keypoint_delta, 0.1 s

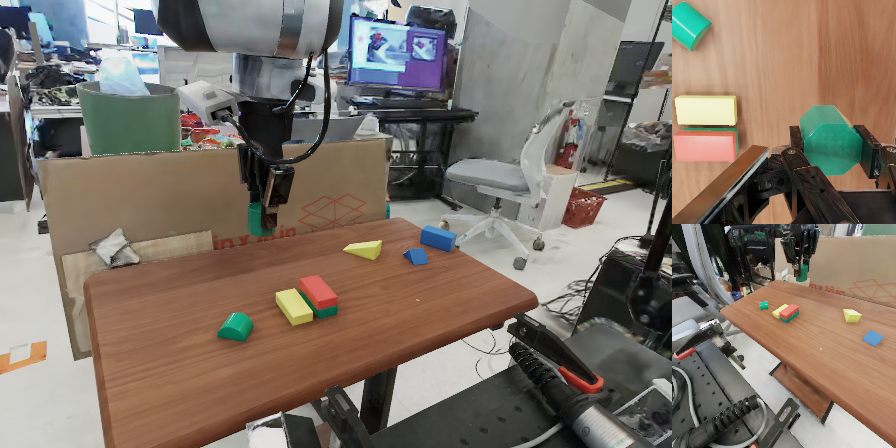R -89 240 569, -3 100 0, -51 -2 86, 38. Camera 339, 3 40 92, 100 -8 0

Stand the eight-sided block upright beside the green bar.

R541463479485499531524501466
